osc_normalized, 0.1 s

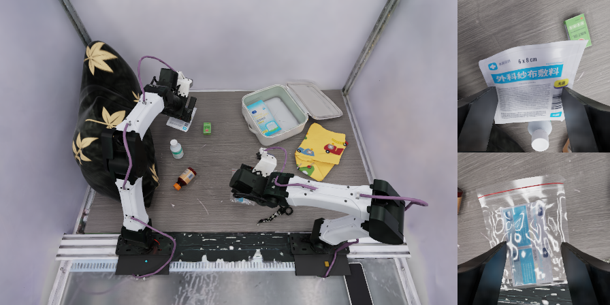R 168 -52 123, 63 15 -76, -19 -92 -34, 66. L 484 206 133, 49 -16 -86, -36 -93 -3, 74. Camera -178 -10 947, 51 2 -86, 0 -100 -2

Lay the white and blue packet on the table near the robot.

[0.167, -0.066, 0.036, -0.043, 0.030, 0.073, 0.43, -0.166, -0.086, 0.006, -0.036, 0.033, 0.046, 0.24]
